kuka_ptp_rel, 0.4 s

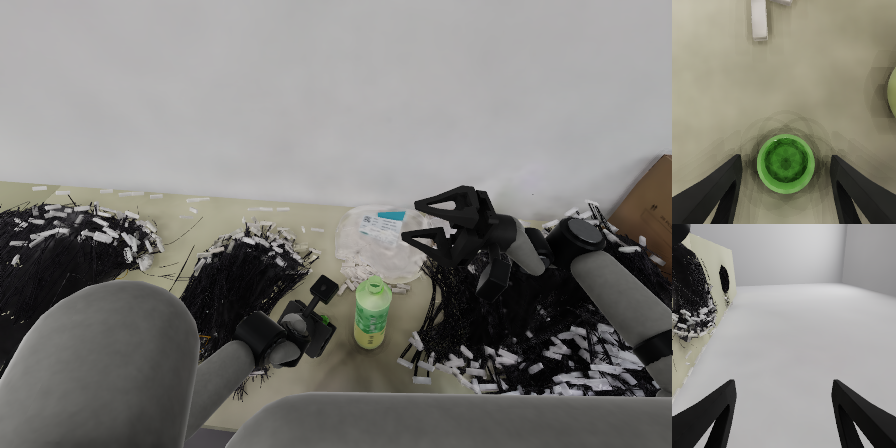R joints 3 42 -6 -114 -46 -74 1, 398 -49 344, 2 99 14, 1 -14 99, 61. L joints 16 43 -28 -122 14 43 -2, 403 101 15, 48 -33 -81, -60 -80 -3, 55. Torso joints 700. Base. Camera 66 61 688, 69 1 -72, 1 -100 0

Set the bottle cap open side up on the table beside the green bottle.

R: GRIP(61.9)
L: PTP_REL {A1 1.06, A2 5.29, A3 3.52, A4 -10.30, A5 5.89, A6 5.02, A7 1.83}
